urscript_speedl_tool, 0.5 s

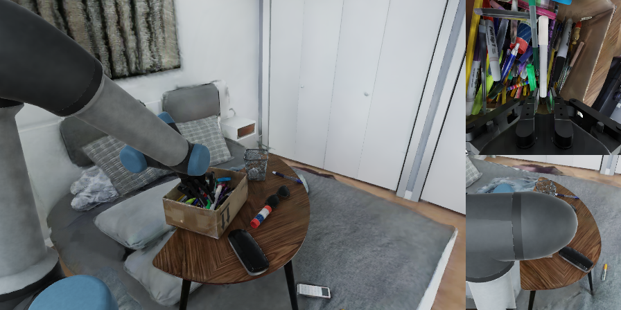R -111 507 700, 40 91 -7, 90 -40 -13, 21. Camera 599, -2 45 89, 100 6 0

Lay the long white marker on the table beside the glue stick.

speedl(in_tool([-0.002, 0.005, 0.015, 0.00, -0.01, 0.00]), a=5)
rq_move(193)
